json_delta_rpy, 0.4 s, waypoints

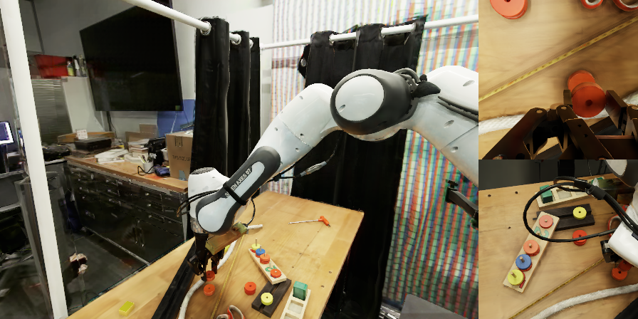R 664 123 69, -1 0 -100, -7 100 0, 36. Camera 138 476 597, 70 -67 -24, -69 -72 -3

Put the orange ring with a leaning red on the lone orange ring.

{"arm": {"position": {"x": 1.6, "y": 1.1, "z": -27.4}, "rotation": {"roll": 0.3, "pitch": -0.4, "yaw": 0.0}, "grip": 0.00}}
